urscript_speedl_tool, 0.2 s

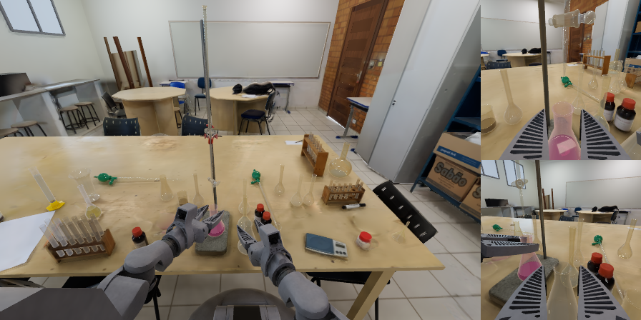R 29 556 493, -35 28 90, 93 0 36, 61. L -101 547 560, 38 30 87, 91 0 -40, 61. Base. Camera 675, 0 49 87, 100 0 0

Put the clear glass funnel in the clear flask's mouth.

speedl(in_tool([0.006, -0.008, -0.043, 0.01, 0.01, 0.01]), a=5) # right
rq_move(122) # right
speedl(in_tool([0.012, -0.006, -0.038, 0.01, 0.02, 0.02]), a=5) # left
rq_move(123) # left
set_base([0.000, 0.000, 0.00])
